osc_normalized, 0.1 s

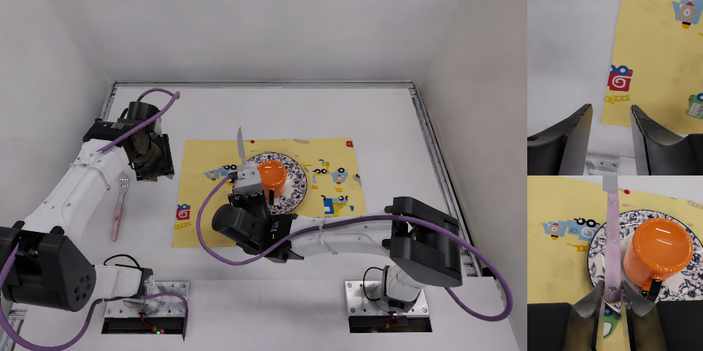R 236 46 149, 94 14 -32, 18 -98 8, 12. L 279 270 161, 38 5 -92, 21 -98 3, 35. Camera -111 12 851, 49 0 -87, 0 -100 0

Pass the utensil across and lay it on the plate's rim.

[-0.003, -0.057, 0.000, 0.003, -0.001, -0.011, 1.00, -0.032, 0.048, -0.020, 0.005, -0.011, -0.001, 0.20]
